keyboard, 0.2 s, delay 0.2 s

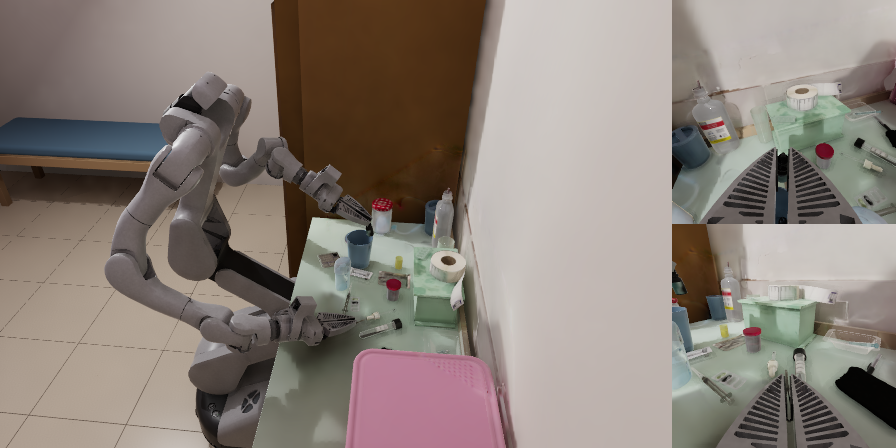R 44 1065 1053, 86 31 42, 44 0 -90, 6. L 98 910 1353, 83 48 -27, -36 11 -93, 13. Camera 1122, 0 56 83, 100 0 0

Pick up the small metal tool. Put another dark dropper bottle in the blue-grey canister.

R> x6 L> f28 w5 i1 q1 j3 x13
